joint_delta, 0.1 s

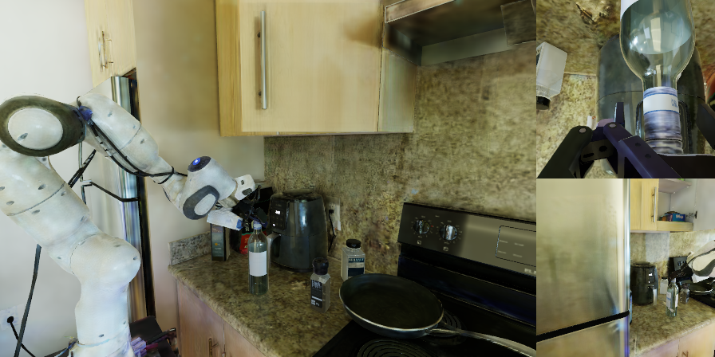R joints 20 -30 -20 -164 3 181 -18, 502 24 265, 70 15 -70, -22 98 0, 67. Camera -46 -736 565, 61 78 -14, 79 -62 -1

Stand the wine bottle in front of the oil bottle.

R495497502500502493502459
